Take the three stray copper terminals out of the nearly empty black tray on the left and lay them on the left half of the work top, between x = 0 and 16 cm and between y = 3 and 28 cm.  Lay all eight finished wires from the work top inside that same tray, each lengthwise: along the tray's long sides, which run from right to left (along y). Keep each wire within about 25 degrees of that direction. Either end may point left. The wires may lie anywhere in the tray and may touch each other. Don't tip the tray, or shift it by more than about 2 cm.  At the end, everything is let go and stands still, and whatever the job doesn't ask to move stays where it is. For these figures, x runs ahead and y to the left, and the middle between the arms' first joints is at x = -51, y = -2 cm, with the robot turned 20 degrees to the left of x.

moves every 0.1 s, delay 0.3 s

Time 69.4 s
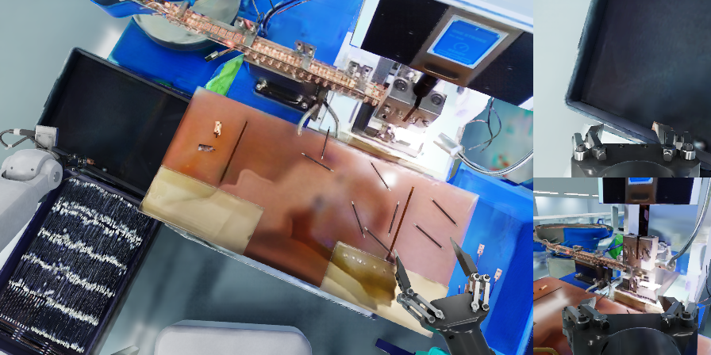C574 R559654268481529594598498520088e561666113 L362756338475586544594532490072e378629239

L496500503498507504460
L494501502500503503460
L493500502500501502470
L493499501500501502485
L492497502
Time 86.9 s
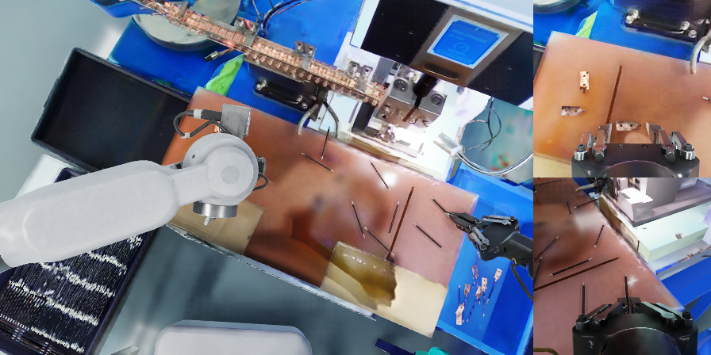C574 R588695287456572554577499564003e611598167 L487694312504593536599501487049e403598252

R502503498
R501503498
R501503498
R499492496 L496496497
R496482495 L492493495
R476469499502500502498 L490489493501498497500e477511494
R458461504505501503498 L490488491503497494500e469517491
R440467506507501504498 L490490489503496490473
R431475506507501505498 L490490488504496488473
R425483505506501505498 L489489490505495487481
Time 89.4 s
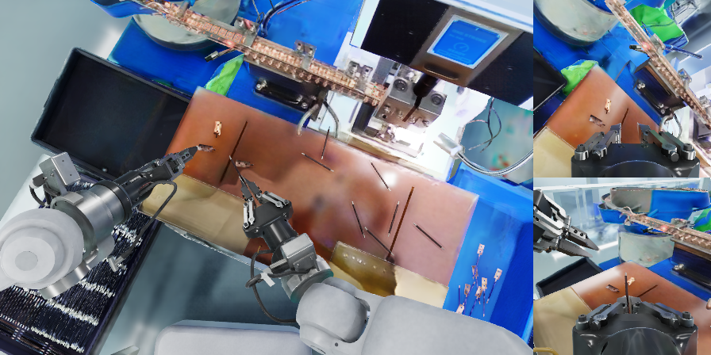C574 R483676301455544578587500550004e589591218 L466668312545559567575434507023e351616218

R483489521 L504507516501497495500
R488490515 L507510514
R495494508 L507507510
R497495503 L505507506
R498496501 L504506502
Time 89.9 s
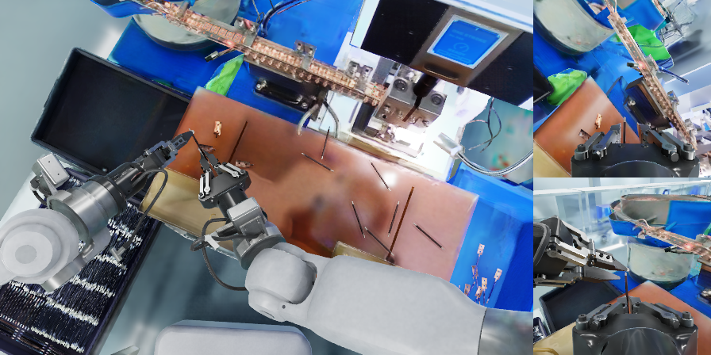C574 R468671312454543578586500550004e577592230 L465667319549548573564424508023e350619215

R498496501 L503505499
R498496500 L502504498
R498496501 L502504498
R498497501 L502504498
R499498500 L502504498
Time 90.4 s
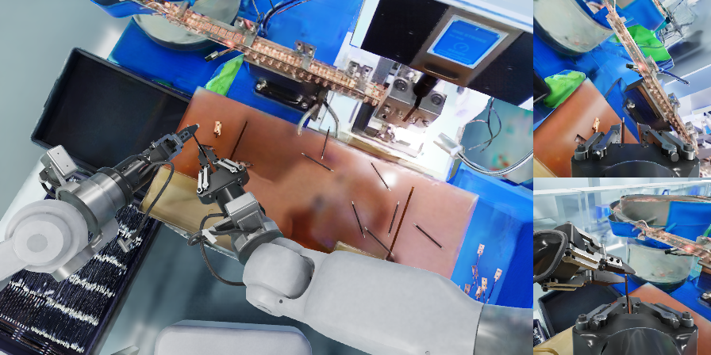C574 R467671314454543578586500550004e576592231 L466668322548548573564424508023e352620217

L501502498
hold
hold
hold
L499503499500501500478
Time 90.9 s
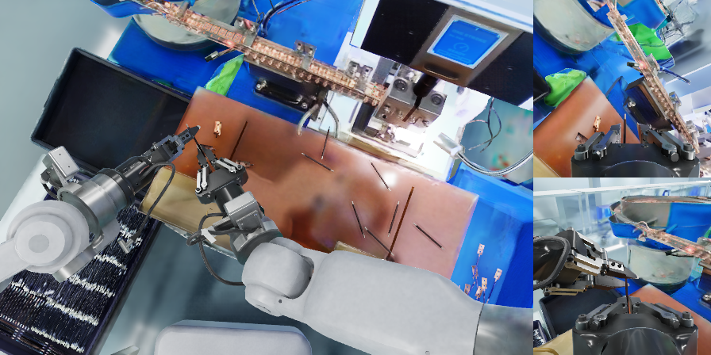C574 R467670314454543578586500550004e576592231 L467668321549548573564424508023e352620217

L497505499500501500478
L496504500500500500487
hold
R500500500500501500516 L499500500
R500499500500501500516 L499499500
R506496492500500501512 L489499503
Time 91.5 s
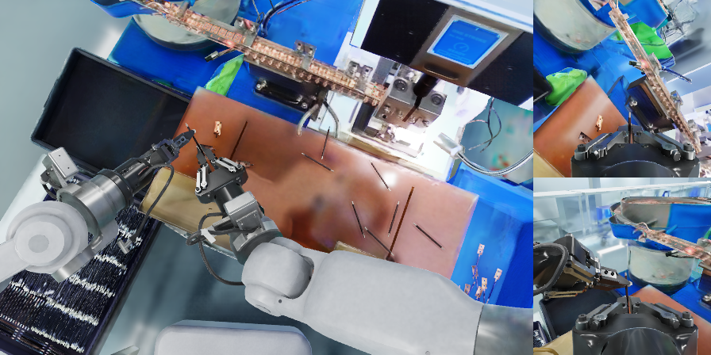C574 R467670314454542578586501550004e576592231 L466670321549548573564424508004e352620217

R512493484 L478499506
R529494477499499500500 L460499512499498501497
R539495473 L450498516498497501497
R552500473497498497500 L439496521494492501497
R556502472495496495500 L433496523491488501497e493499486
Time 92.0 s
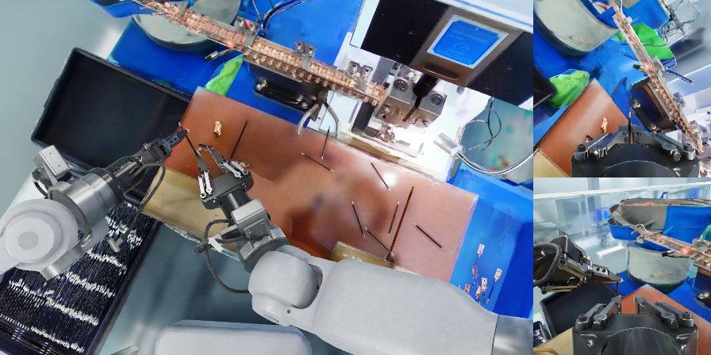C574 R470668310454542578586501550018e581591226 L461670322549549572564424508004e350619214

R563504478495496495500 L433500524490487501497e496504491
R563505480496496496500 L434510523489487500497
R564507483496497496500 L441526522489487501497
R564507484495496496500 L446536522489487501497
R565507486495496496500 L464549518489488501497e513523516
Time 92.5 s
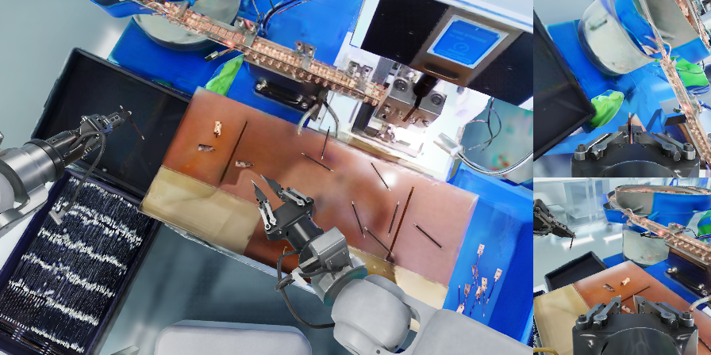C574 R501669295451551571582499557018e602590194 L429674332536563569563429532004e346619209

R568507489496498496500 L472560515488488502497e518532519
R567507488496498496500 L487566511488488500497
R567506488496497496500 L490565511489487500497
R567505488496497496500 L494567510488488501497
R568505489496498496500 L495569508487488501497e538538525
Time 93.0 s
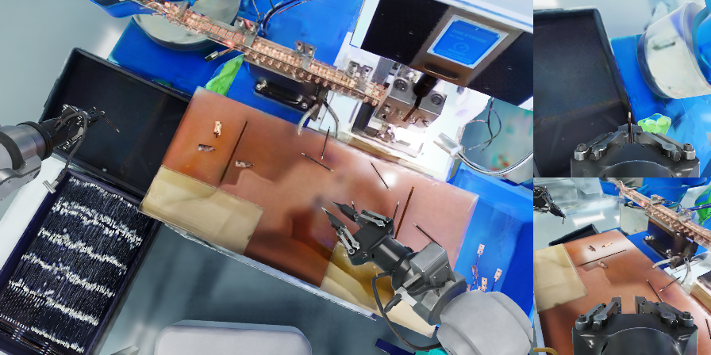C574 R528673285449560562577499564018e611600164 L411696340520576562557439555004e352626214

R568509489496498496500 L496568509488488501497e545541524
R567512489496497496500 L497568509488487500497
R562520491496498496500 L497563510491490501497
R557525493496499496500 L496558511494493501497
R540529496497499498500 L495548509497496501497e542518515
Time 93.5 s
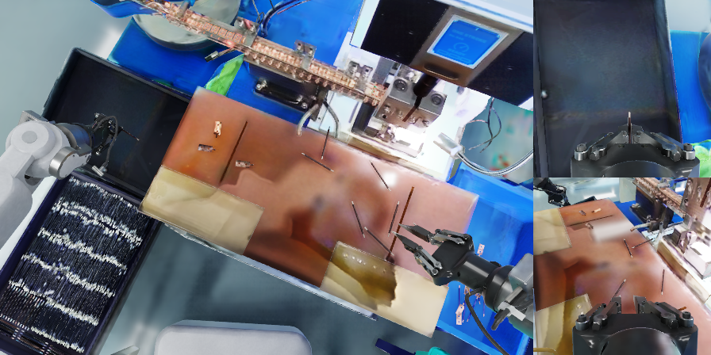C574 R560677275449568552571499571018e610612147 L409730345507587548544454577003e369642226

R526531499 L496539506e537515511
R513526499 L499526504
R507519500 L498517502
R503509501 L498507502
R502505500 L499501502
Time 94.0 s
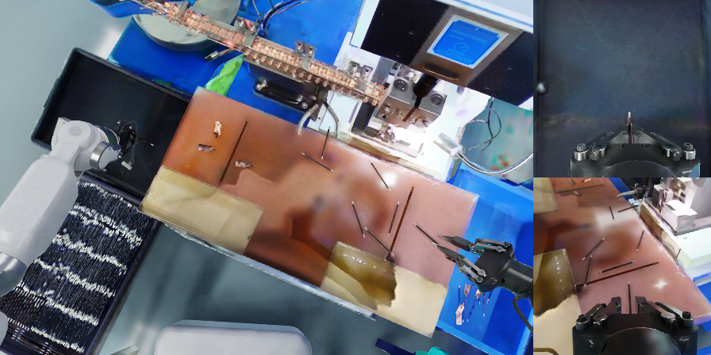C574 R580690272450572548569499573018e610609150 L410755349502591542539460583003e390650234

R501502500 L500498503
R501502499 L501497503
R501502499 L501497503
R501502499 L501498502
L501499502
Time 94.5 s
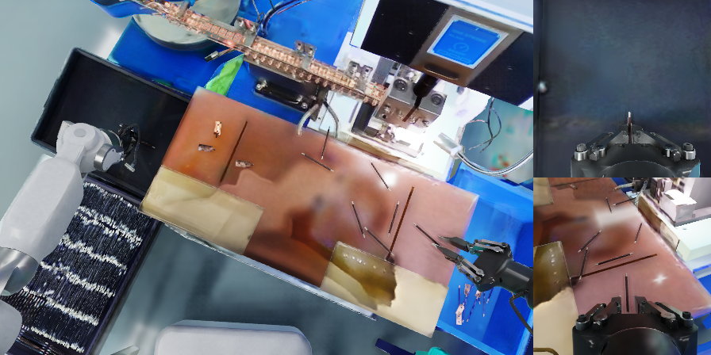C574 R581692273450572548569499573018e611608152 L409758349502591542538461584003e394651235

L500499501
hold
hold
hold
R500503500 L500500500500500500514
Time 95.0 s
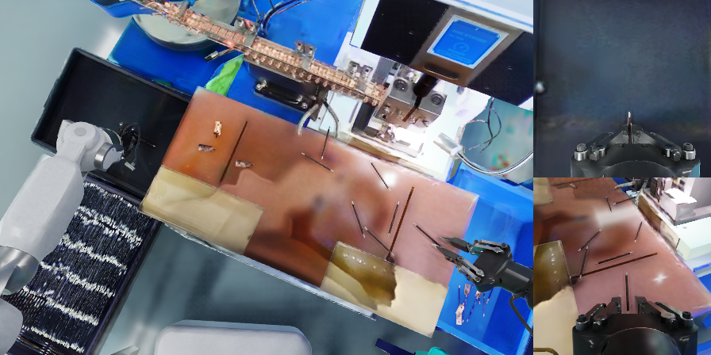C574 R581692272450572548569500573018e611608152 L410757350502591542538461584003e394651236

R501505500 L500500500500500500509
R500506499 L500500500500500500507
R500505500
R499505500500500499483
R500504500500500499483
R499503499499500500490
R499503498
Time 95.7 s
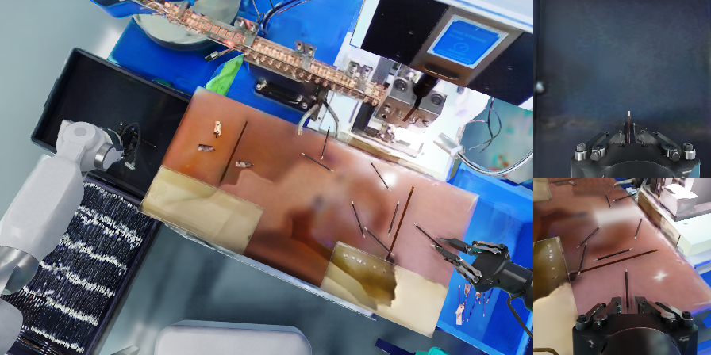C574 R581694273450572548569499572010e611607153 L410757350502591542538461584012e394651236

R500503498
R500503498
R500503498
R500502498
R500502498
R500503498
R497492497 L499490498
R494482496 L498480495
R478470501503501502498 L498464492
R462461508506503503498 L501455489501502499500
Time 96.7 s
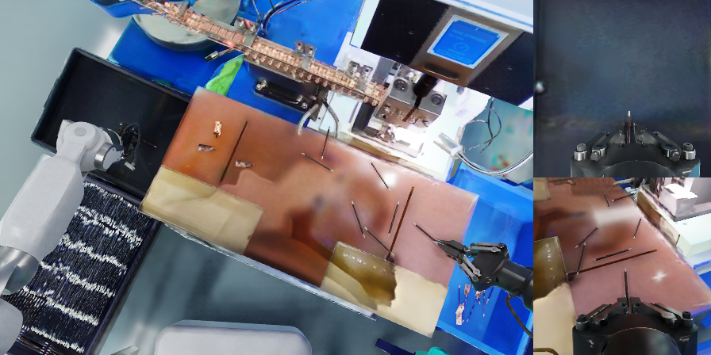C574 R581694272451573548569499572003e611608152 L409756350501591542539461584012e392650235

R445467511506503504498 L504443490506507498510
R435473515507503505498 L505438489510510498510
R430482515506503505498 L503437486511511498507e456493463
R429488514505503505498 L507437486511512498500e463494464
R429491513505503505498 L507436487512512498500
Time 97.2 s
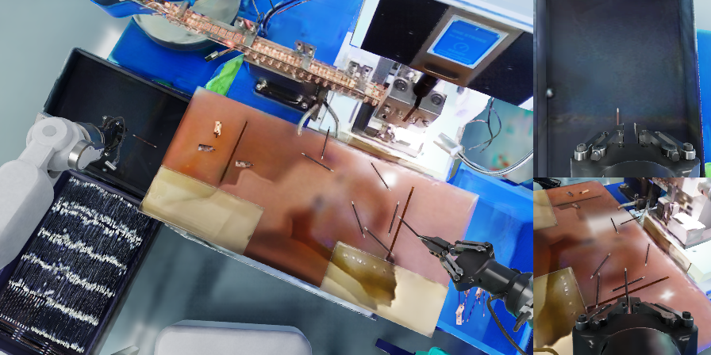C574 R563683276451568555574499567003e610611148 L407731346505588548544455578020e373645226

R430492513506503504498 L505435487512512498500
R430493512505502504498 L506437486511512498500
R430495510504502505498 L508437485511511499500
R432497511504503504498 L515439483511511499500e482490474
R431497511505503504498 L522441481511512498500e485493476
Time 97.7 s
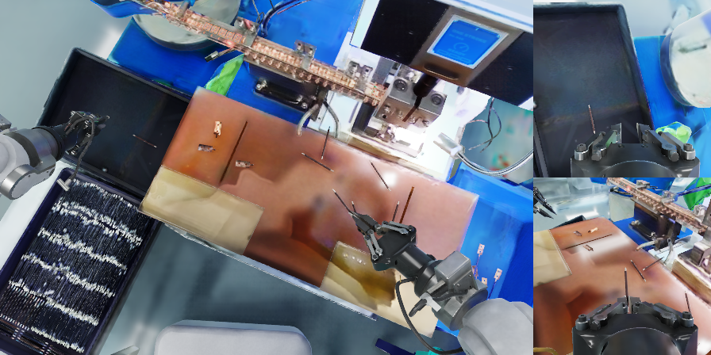C574 R530679286452558566580498560003e609600166 L409699339520576562556440557021e355639211

R430494512505503505498 L534450478511512498500
R431494512504503505498 L541457476511511498500
R432491517505503505498 L554472474511511499500
R434489521505504506498 L557482474511511499500
R442487527503502504498 L564492473510512498500
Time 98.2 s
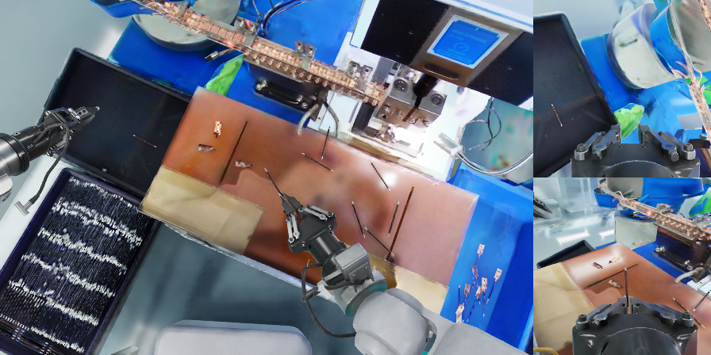C574 R498678295455549574585499553004e598589203 L422671330535562570563429532021e347634201

R448486529 L563499476510511499500e509521500
R464483531 L562505482505507499500e518530512
R473484527 L560506489500503498500
R484487521 L547506501
R488489515 L536509508
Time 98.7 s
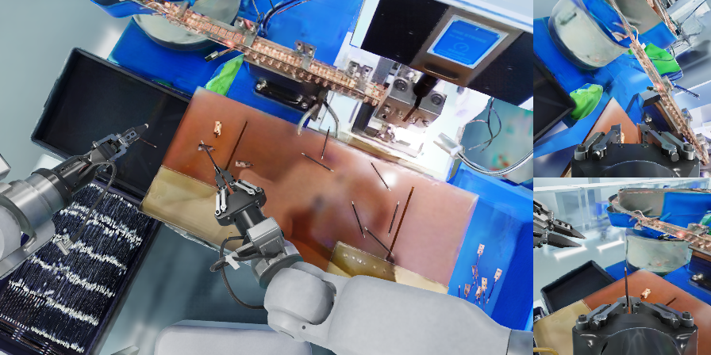C574 R471673308454544577586501551004e581592227 L450666318548549573565425508021e349639200

R494493508 L518510512
R496494504 L510508510
R497496501 L503505507
R497496501 L501502503
R497495501
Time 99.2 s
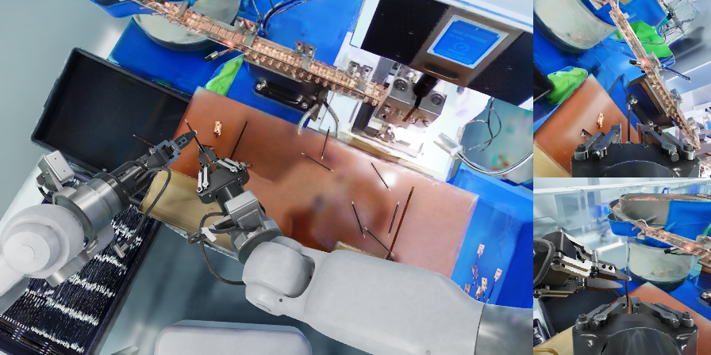C574 R467671314455544578587500550004e576592231 L466669320549549572564424508021e357647208

R498495501
R498496500
R499497500
R499498500
hold
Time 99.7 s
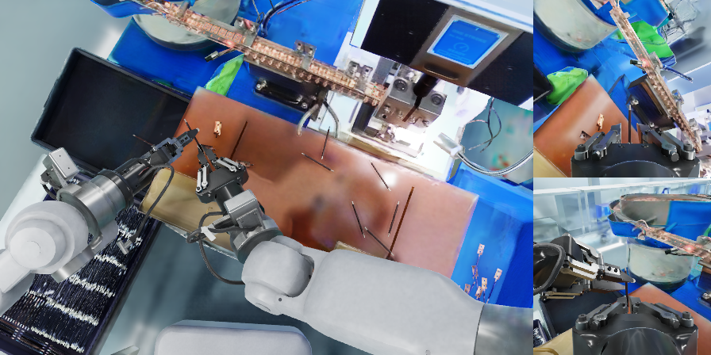C574 R467670314455544578587501550004e576592231 L466670321549549572564424508021e358648209

hold
hold
L501499500500500500478
L502498500500500500478
L501499500500500500487
hold
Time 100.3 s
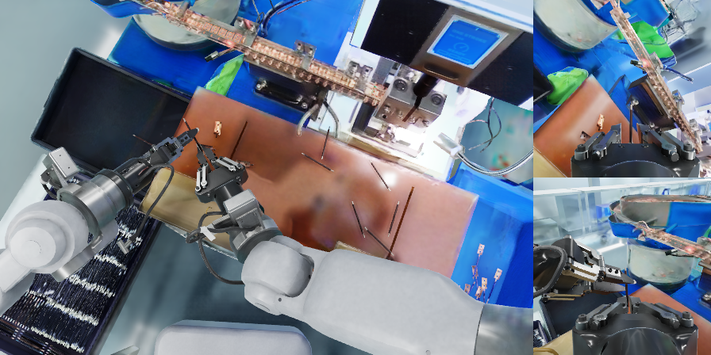C574 R467670314454543578586501550004e576592231 L466670321549549572564424508017e359648209

R500499500500501500516
R500498500500501500516 L500499500
R505496494501500500512 L490499503
R511494487 L479499506
R525496480499502500500 L459500512499498501497
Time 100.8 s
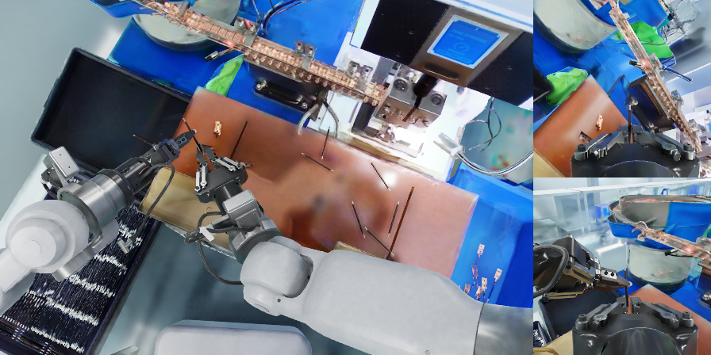C574 R467670314455543578587501550010e577591230 L466670321549549572564424508004e358648209

R534496476498503500500 L449502514498497501497
R544500475496508499500 L437503518493492502497
R549503476494513499500 L431504519489488502497
R550505477493515499500 L432504521489488502497e497495500
R551507480493515499500 L433510521489488502497e501499503
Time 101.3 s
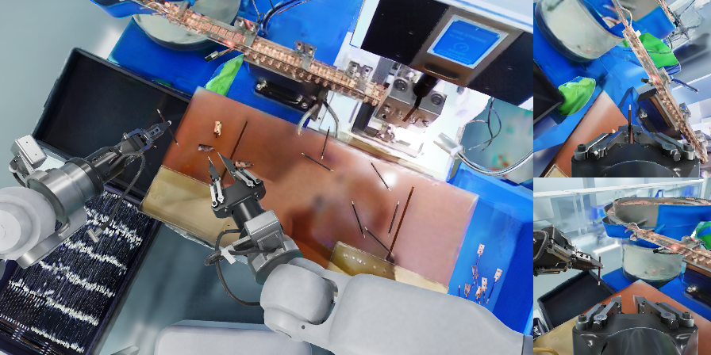C574 R477667306458544580589501546017e585590223 L451670325547552572564425512004e354643206

R551508482493515499500 L441526520489487501497
R553509483493515499500 L447538518488487502497
R552509484493515499500 L461552514487488502497
R553509485493515499500 L472560511488488501497
R553509485493515499500 L484568507487488502497
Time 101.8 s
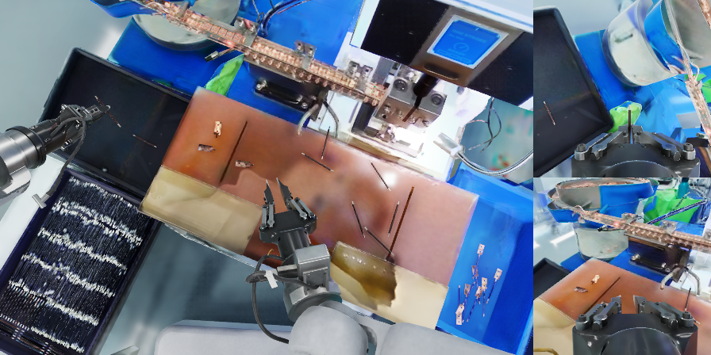C574 R506670295483555582598504517017e597590207 L417680337528569567561434543004e354642207

R554509485493515499500 L489571505487488502497e529525519
R553510485493515499500 L495570505487488502497e534526521
R554510485494516499500 L494571504487487501497
R553514486494515499500 L495571505487488501497
R552517486493515499500 L494570505487488502497
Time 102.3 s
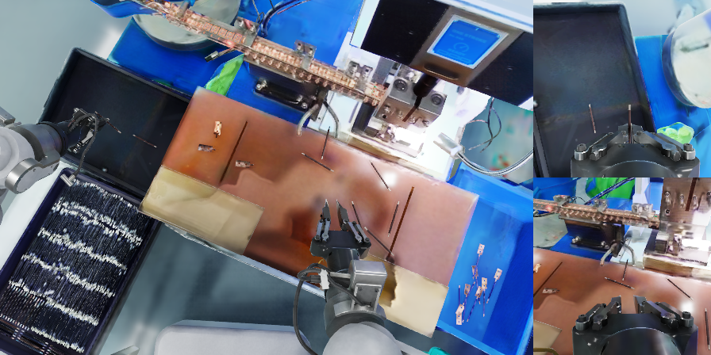C574 R533674287506565576599504489017e605592192 L409712342512583555552448568004e366649216

R548523490493515499500 L496565506490491502497
R542526494495513499500 L497560507493494501497
R530529496497507499500 L495550505496496501497
R521529497498503499500 L496540504498498501497e531504513
R512523498 L497527503e523503509
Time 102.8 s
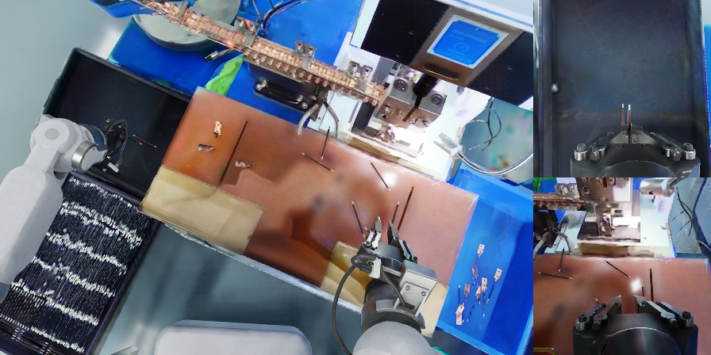C574 R557683281524571566594501465017e608595183 L409745345502591540540462583004e385656227

R507517500 L500518502
R502509500 L498507502
R502505499 L498502500
R501503498
R501503498
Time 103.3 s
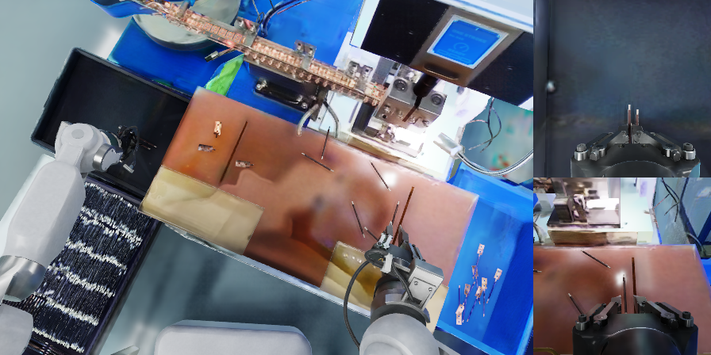C574 R562691281526572564593500462017e608596184 L408758347501592539539464585004e396657232

R501503498
R501503498
R501502499
hold
hold
hold
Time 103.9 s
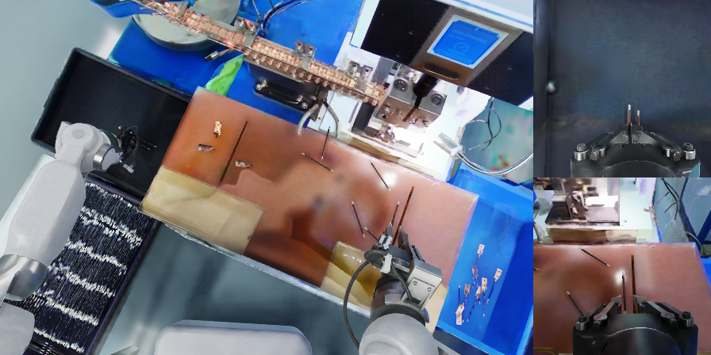C574 R562692281526572564593499462017e608596184 L408758347501592539539464585004e396656232

R499501501 L500500500500500500514
R498502502 L500500500500500500509
R498503502 L500500500500500500507
R498503502
R499504501
R500505501
R500505501500500500483
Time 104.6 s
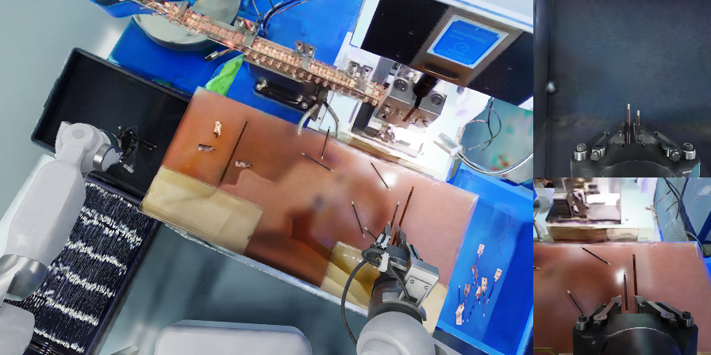C574 R561693281527572564593499462017e607596186 L408758347501592539539464585012e396656232

R500504500500500500483
R500503498499500500490
R500502498
R500502498
R500502498
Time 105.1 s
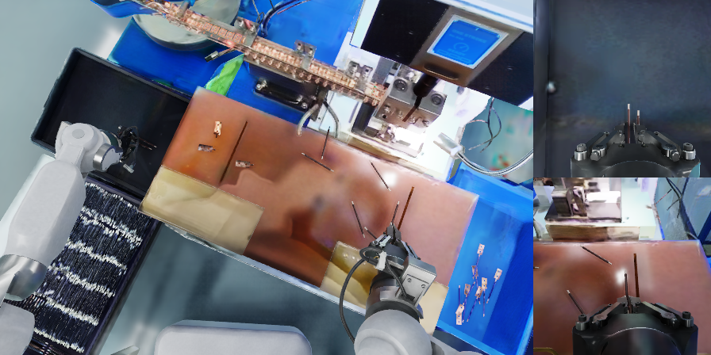C574 R561694282527572564593499462003e607596187 L408758347501592539539464585012e395657232

R500502498
R500502498
R500503498
R500503498
R497493497 L499489497
R495483495 L498478495
R480472499503494501498 L498460494502501499500
R467466504506488502498 L501449491503503499500
R453472506507484502498 L503436491508507499510
R444477510508483502498 L506430490512511498510
R438486510507482501498 L505429488514513498507e461500463
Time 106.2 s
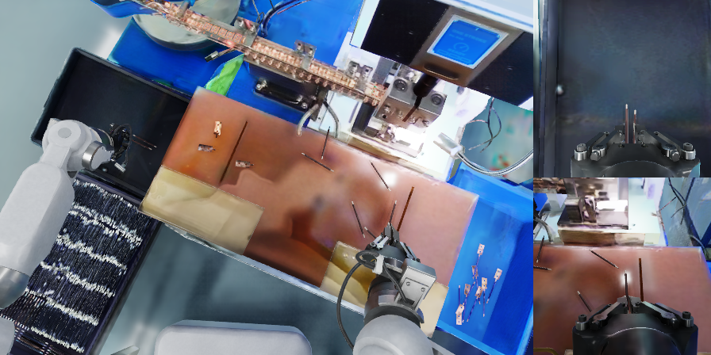C574 R555686281521571567595500470003e607595187 L406744344501592539540464584012e385657226

R438491511507482501498 L506429488513513498500e467498466
R439495511507482502498 L508429489513513497500
R441496512507483502498 L506427490513513497500
R442497513507483501498 L509430487513512498500
R441496513508483501498 L514431486513512498500
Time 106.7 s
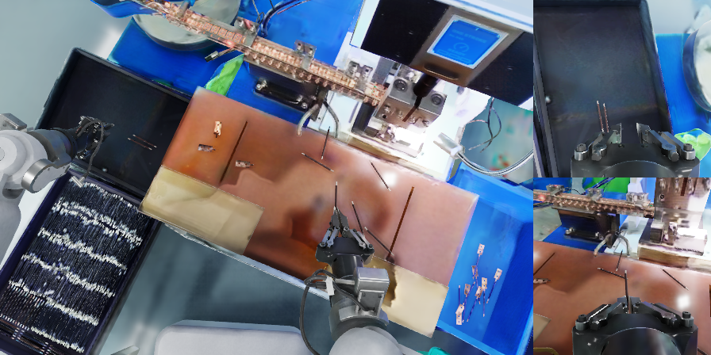C574 R524679288496561579600504502003e603594197 L408708339515581557554445564022e366654211

R442495515508483501498 L529438481513513498500e485494479
R442495516507483501498 L536443479513512499500e489498481
R444492521507483501498 L553458474513513498500
R446491523507483501498 L559469473513513498500
R453489528506489501498 L566486471512513498500
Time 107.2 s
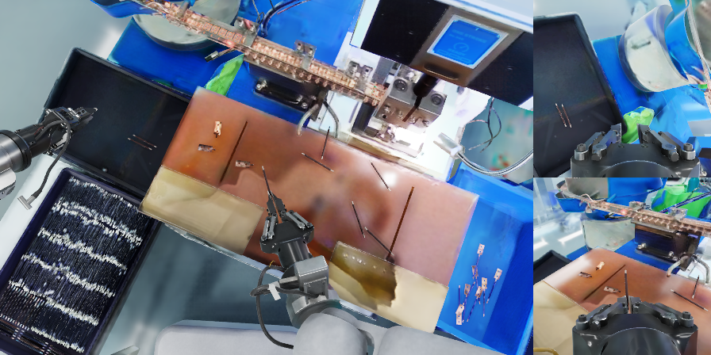C574 R497677295472551582595503531004e594594212 L415677333530567568562432540022e355649202

R459488530503495500498 L569493473512513498500
R467488527 L569503479507509498500
R476487525 L566507486502504499500
R487492518 L553508497e531525521
R491493513 L542507506e530521520
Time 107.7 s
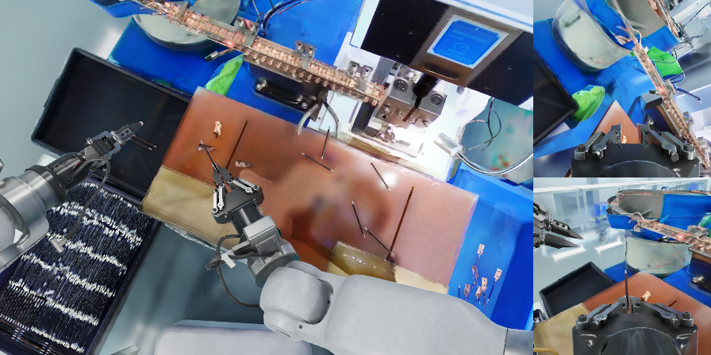C574 R472673307455544578587501550004e582595226 L445665320546550573565425510022e356653197

R496496506 L524509511
R498497502 L513509511
L504505507
L502503503
L501501501
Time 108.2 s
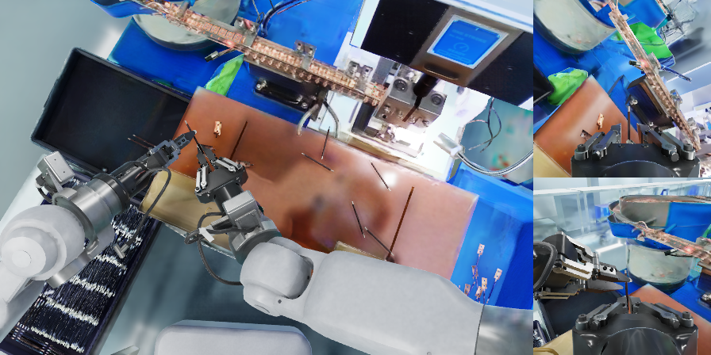C574 R467670314455543578587500550004e577594230 L466669320549549573565424508022e367662204

hold
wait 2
L501501500500500499478
L501501500500500499478
L500502500499500500487
hold
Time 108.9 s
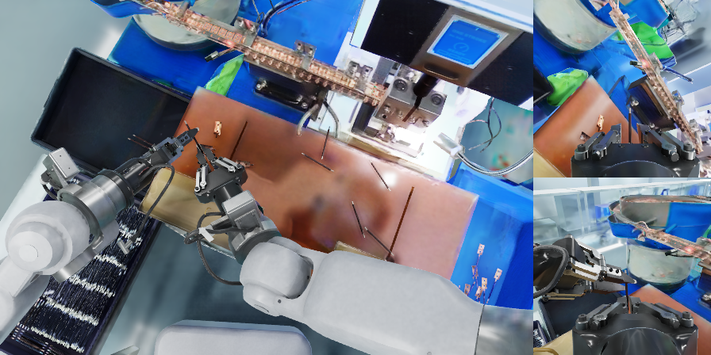C574 R467670314455543578587500550004e577594230 L466670321549548573564424507013e369663205

hold
hold
R500499501501500501516 L500500500
R500498501501500500516 L500499500
R505496493500500500512 L489499503
R511495486 L479498506
